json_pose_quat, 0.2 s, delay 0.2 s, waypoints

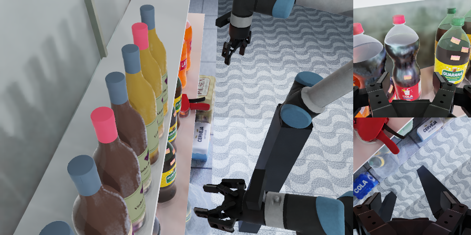R 322 -348 308, -1 -1 -100, -64 -77 2, 85. L 416 281 316, 90 -23 -38, -28 -96 -9, 62. Camera 447 626 982, 8 -68 -73, -99 -11 0
{"right": {"position": [0.322, -0.348, 0.308], "rotation": [0.009, 0.940, -0.341, -0.004], "gripper": 0.085}, "left": {"position": [0.416, 0.281, 0.316], "rotation": [0.043, 0.817, -0.143, 0.557], "gripper": 0.062}}

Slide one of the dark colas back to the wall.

{"left": {"position": [0.427, 0.271, 0.311], "rotation": [0.048, 0.771, -0.102, 0.627]}}
